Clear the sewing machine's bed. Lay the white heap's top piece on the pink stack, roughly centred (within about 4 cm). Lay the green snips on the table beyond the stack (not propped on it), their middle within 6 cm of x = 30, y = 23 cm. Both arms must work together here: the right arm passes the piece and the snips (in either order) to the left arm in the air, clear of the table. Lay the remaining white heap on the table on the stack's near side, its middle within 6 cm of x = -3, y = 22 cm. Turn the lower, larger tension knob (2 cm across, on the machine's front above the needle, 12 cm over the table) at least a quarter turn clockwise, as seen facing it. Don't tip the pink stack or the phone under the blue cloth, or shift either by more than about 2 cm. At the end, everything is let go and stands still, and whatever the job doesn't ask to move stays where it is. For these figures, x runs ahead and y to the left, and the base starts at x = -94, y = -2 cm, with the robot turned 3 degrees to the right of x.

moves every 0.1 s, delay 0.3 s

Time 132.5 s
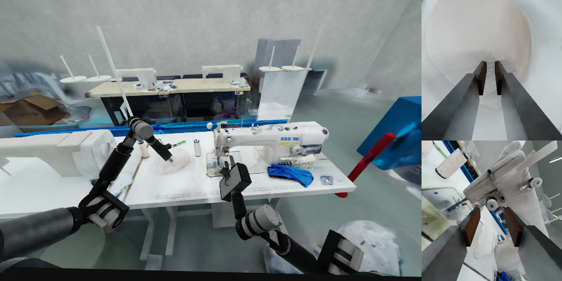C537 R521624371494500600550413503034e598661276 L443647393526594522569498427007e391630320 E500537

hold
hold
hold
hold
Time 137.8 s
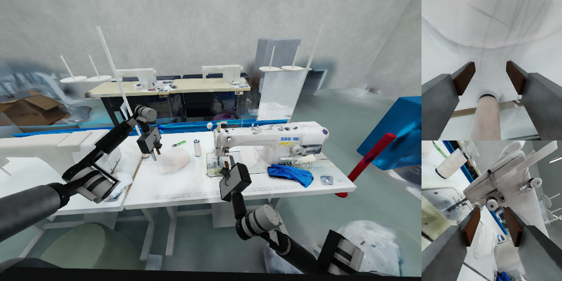C537 R521624371494500600550413503034e598661276 L419652404505600499484500401045e382605334 E500537

Le504505498
L500502500e505505498
L501503499
L500503499
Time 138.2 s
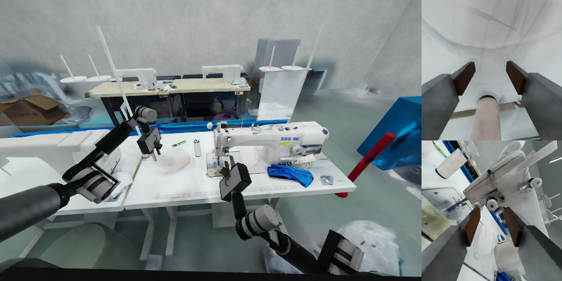C537 R521624371494500600550413503034e598661276 L419653404505600499484500401045e382606333 E500537

L500500500
L500500500
L500499500
hold
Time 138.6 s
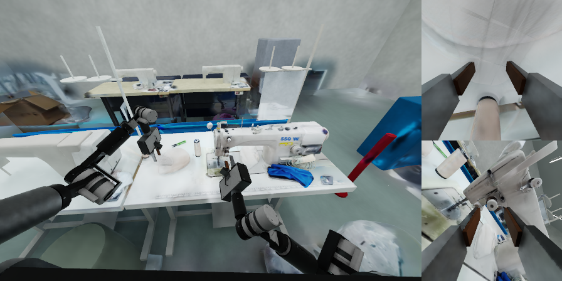C537 R521624371494500600550413503034e598661276 L419653404505600499484500401045e383607333 E500537

hold
hold
hold
hold
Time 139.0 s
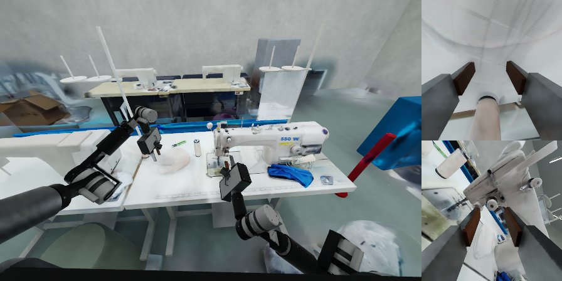C537 R521624371494500600550413503034e598661276 L419653404505600499484500401045e383607333 E500537

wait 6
L500500500500500500461
L500500500500500500461
L500500500500500500482
hold
hold
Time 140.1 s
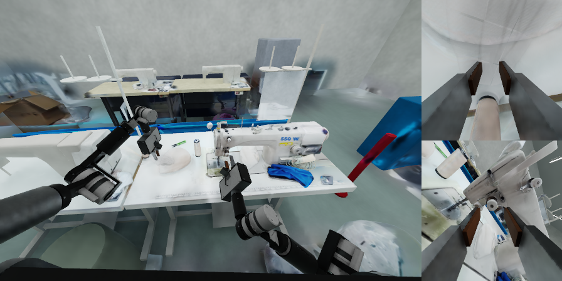C537 R521624371494500600550413503034e598661276 L419653404505600499484500401011e383606333 E500537

hold
hold
hold
L500500500500500500507
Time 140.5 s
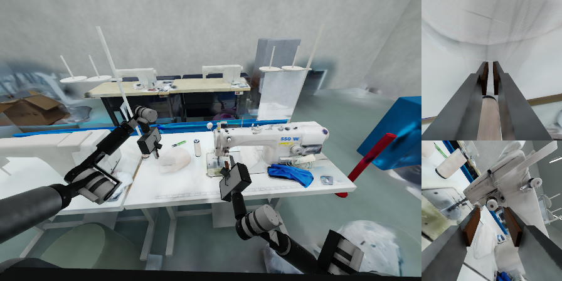C537 R521624371494500600550413503034e598661276 L419653404505600499484500401006e383606333 E500537

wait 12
L500496500
L500492500
L498489499500499502514
L496487498501499504500
